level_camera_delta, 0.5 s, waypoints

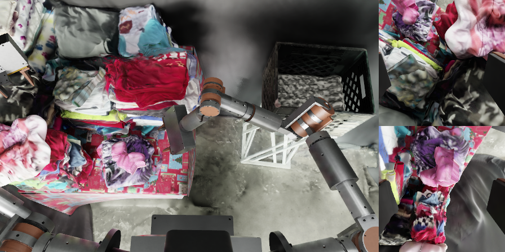R -89 923 305, -51 86 -2, 24 12 -96, 71. L -514 717 404, 13 97 -22, -87 0 -49, 71. Camera 1268, 0 93 36, 100 0 0

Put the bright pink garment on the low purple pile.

done
